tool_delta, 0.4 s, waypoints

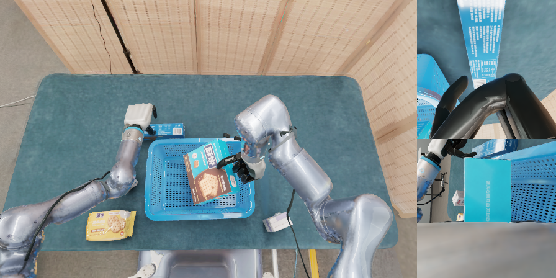R 57 664 179, -80 58 18, 60 78 16, 48, tips -21 91 121, -34 131 136, -34 78 85, -46 79 69, -62 78 62. L -183 761 365, 49 86 9, -3 -9 100, 52, tips 22 91 121, 39 134 134, 37 79 83, 48 81 66, 63 82 57. Camera 856, 2 93 38, 100 -2 0

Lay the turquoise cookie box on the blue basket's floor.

R473509599526517521486t500500500i500500500 L500500500500500500506t500501499i500500500m500500500
